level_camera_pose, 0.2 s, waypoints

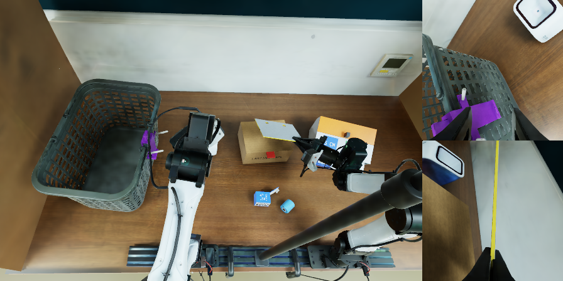R 333 744 483, -82 9 57, 16 -92 37, 3. L -47 622 390, -19 70 68, 62 63 -47, 33. Camera 940, 3 84 54, 100 -4 0
R583686371418509557516408537003 L488655347481570568562563453033

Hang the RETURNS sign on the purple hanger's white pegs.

R582684371418508557530422555000 L498654348499572570577545455034
